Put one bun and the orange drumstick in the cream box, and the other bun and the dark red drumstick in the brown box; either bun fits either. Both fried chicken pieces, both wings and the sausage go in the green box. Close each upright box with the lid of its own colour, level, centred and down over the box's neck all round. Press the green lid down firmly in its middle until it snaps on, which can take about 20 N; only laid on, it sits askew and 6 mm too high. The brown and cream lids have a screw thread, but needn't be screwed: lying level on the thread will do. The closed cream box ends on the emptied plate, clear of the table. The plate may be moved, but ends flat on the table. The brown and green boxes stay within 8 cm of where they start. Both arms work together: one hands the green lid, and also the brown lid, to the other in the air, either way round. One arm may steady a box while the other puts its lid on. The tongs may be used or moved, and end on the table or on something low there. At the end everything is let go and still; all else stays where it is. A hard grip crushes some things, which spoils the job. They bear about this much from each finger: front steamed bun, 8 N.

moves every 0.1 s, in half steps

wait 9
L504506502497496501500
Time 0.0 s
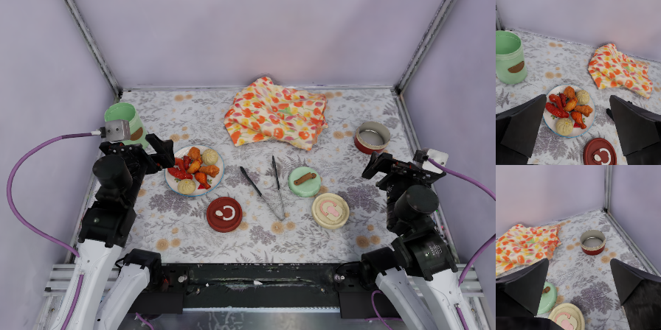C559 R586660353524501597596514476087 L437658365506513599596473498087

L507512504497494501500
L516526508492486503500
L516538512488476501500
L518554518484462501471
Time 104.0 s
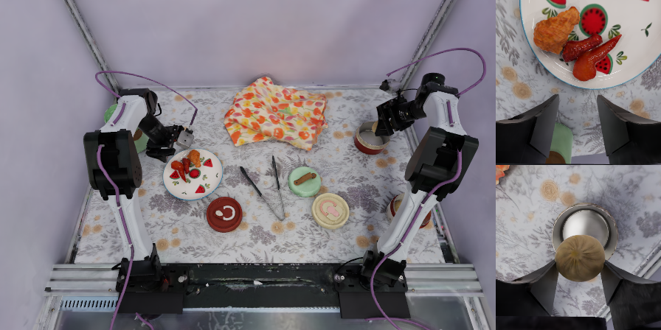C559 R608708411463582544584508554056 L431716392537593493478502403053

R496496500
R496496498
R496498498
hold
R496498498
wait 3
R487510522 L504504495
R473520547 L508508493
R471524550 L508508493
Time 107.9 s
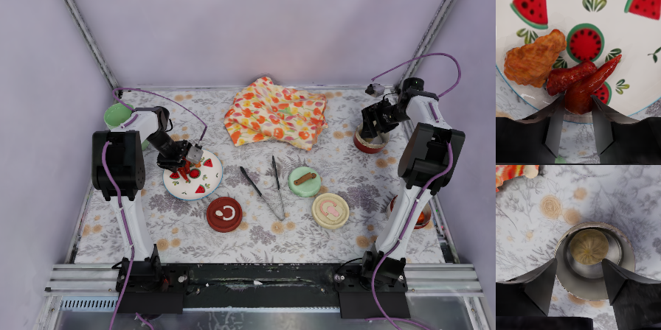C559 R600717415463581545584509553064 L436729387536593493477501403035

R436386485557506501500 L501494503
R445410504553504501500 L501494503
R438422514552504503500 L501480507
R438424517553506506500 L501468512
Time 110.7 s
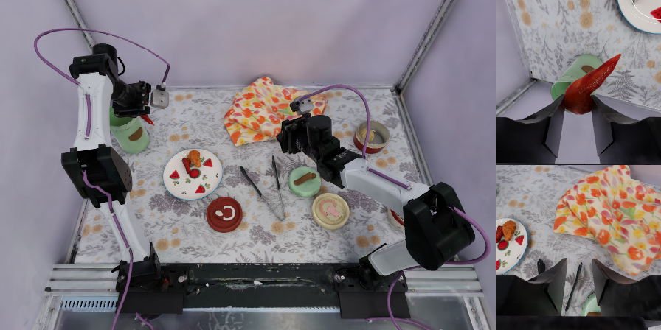C559 R522687391454535582589510545036 L413677407523591535501536407034

R450478507497516505500 L432478525506486516490
R435480502496514505500 L422478531507484517490
R419484496496512505500 L413494538509482518490
R424488501496514503500 L409506540509482518490
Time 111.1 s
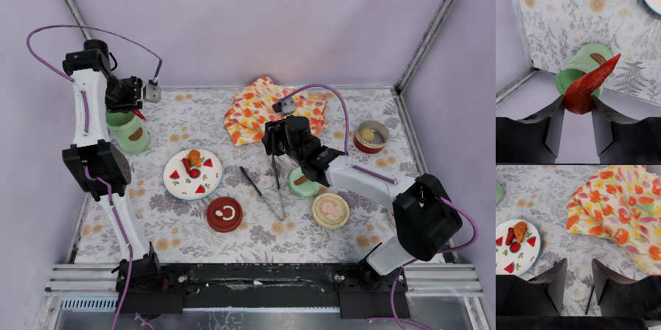C559 R509688389455539580589513543036 L405677411518591537505536407034

R429490503495516502500 L410512543509482518490
R430498506496516500500 L413512551513482520490
R430502506494516499500 L417512555515482520490
R441502507496516500500 L427506549515484519490
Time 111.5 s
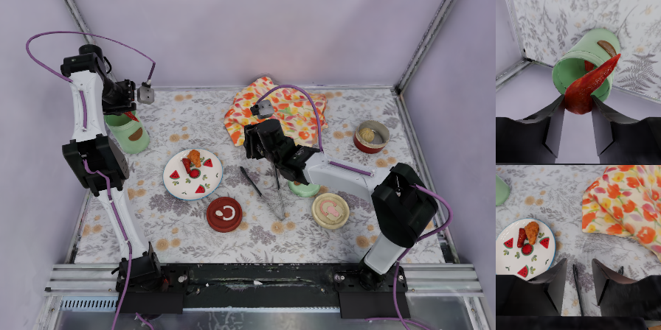C559 R496692387458544579590514541036 L396685416513592536510535407034

R439508506496516498500 L439496539515486519490
R439512506497516496500 L448488533514488516490
R434512508497514496500 L456482527514490516490
R433518505498514495500 L463484522512492512490
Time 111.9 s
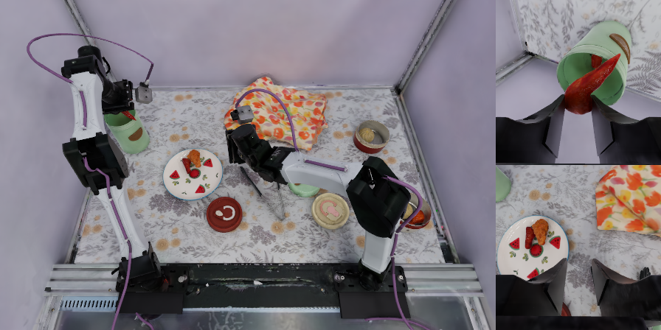C559 R484697386461549578592513538036 L392687419509591539511538408034

R434520503496514494500 L465484516510492512490
R436518504498514495500 L467486513508492511490
R435518502498514495500 L471484510508492511490
R436520500499512493500 L471484510508492511490
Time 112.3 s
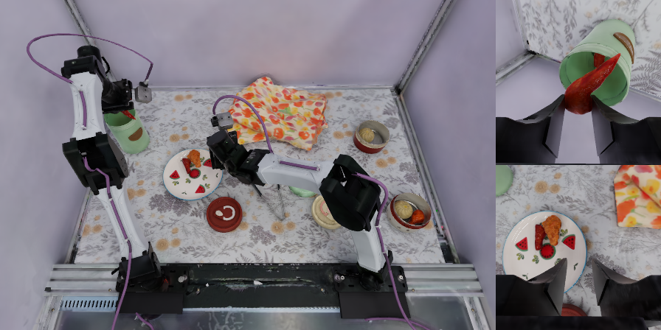C559 R473703385463553577593511536036 L391687420509591540511539409034

R436522498499512493500 L471484508506492510490
R433520496500512491500 L474486507506494510490
R435520493500512491500 L479486506505496509490
R441516493500512491500 L487488505504498506490
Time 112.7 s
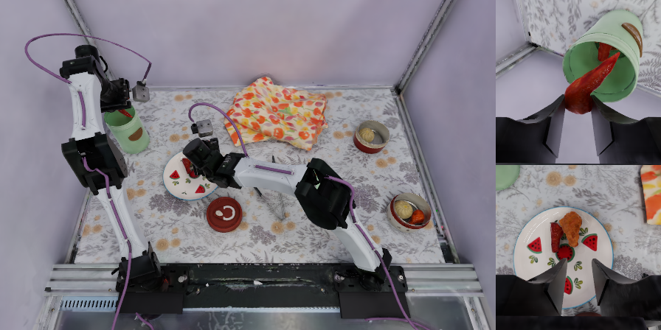C559 R458710382466556575593509535036 L388686421504591542513541410033

R470504499502512492500 L496490503
R479500501502512492500 L503492504
R485494504504512493500 L505492503
R477490506504512495500 L505496503
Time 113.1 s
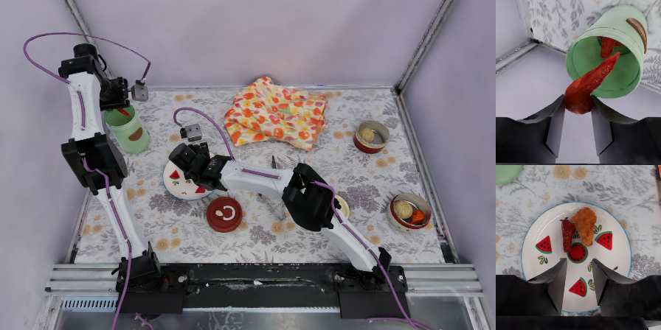C559 R451713380469559575594507533036 L387685421502590543513543410033

R479496501504510495500 L506500501
R485498499504508493500 L506502501
R492496503504508493500 L505502498
R495490506504508495500 L505506498
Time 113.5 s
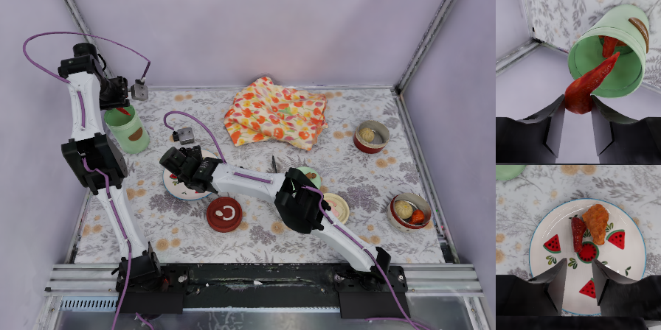C559 R447716379470560574594506533036 L387684421502590544513543411033

R496488507506508496500 L506506496
R495488506506508496500 L506506496
R492486507506508496500 L506506496
R496486507506508496500 L506506496
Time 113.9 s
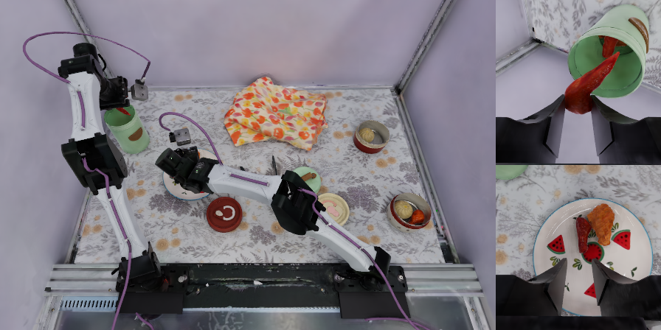C559 R444716378471560574594506532036 L387684421502590544513543411033

R505486507506508496500 L506506496
R511484510506508496500 L505506498
R510480512507508499500 L505504498
R509480513507506499500 L504504497
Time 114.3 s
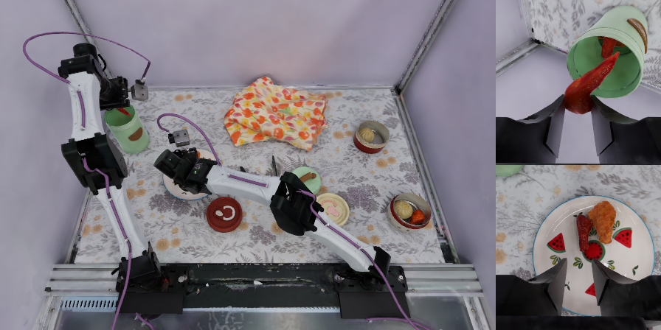C559 R445717378472561574595505532036 L387685421503590543513543410033

R507480512507506499500 L503504499
R505480512507506499500
R505482509506504501500
R503488508
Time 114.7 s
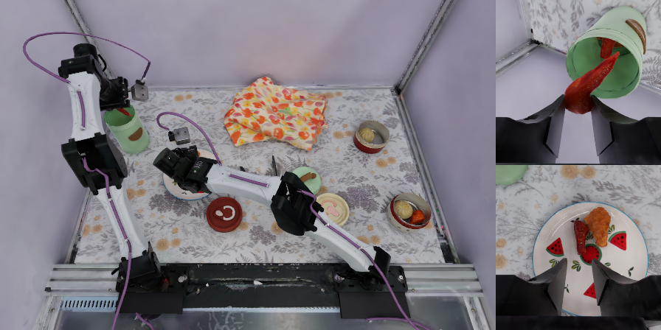C559 R445715379474559577596504529036 L387685421503590543513542410033

hold
hold
hold
R497506505 L495500497499498502490
R495512511 L490498497500496504490
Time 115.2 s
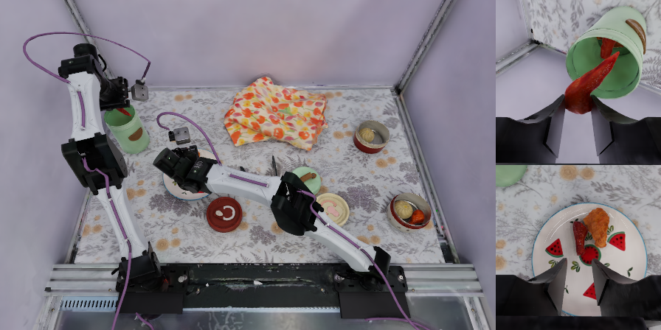C559 R445714379474558577596504529036 L387685421503590543513542410033

R490528526 L487500496499494506490
R483544539 L483502494498492508490
R479558543 L484516497497492512490
R486564547 L487526500494492513490
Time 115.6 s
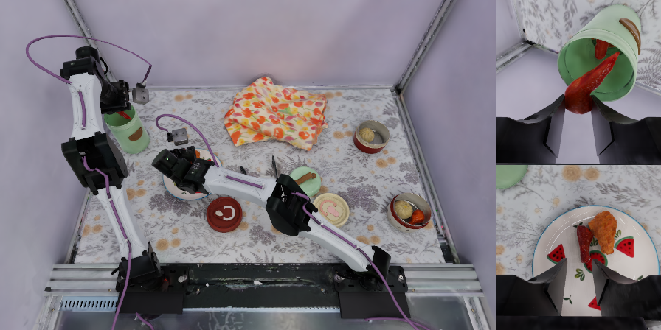C559 R443720382475558577596504529036 L387689419502592539513538408033

R493552537 L489538504493494514490
R492532525 L491532509496496513490
R489518514497494501500 L490536511496496513490
R486508511498494504500 L488526510497496512490
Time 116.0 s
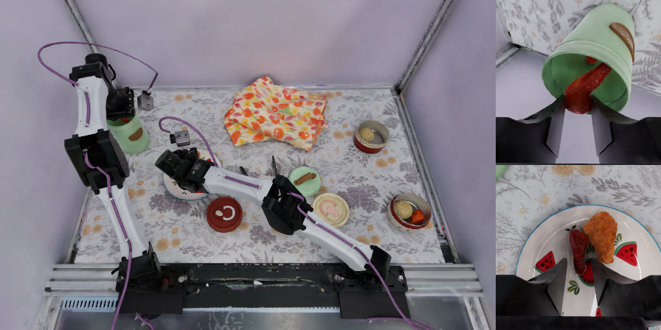C559 R443726386476558578596503527036 L388696419499594533512533406033

R488508507498494504500 L489522508497496510490
R496518505496494500500 L489518508498496508490
R496520503496494500500 L489516508500496509490
R496522503496494500500 L490514506500496509490
